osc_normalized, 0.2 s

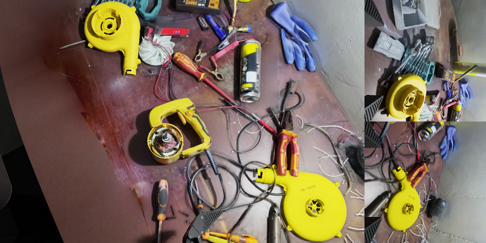R 372 -354 144, 79 20 -59, 24 -97 0, 108. L 261 451 126, 74 -30 -59, -36 -93 3, 108. Camera 275 -280 778, 15 27 -95, 87 -49 0

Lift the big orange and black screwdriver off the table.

[-0.040, 0.028, -0.017, 0.000, 0.010, 0.053, -0.67, 0.000, 0.000, 0.000, 0.000, 0.000, 0.000, -1.00]
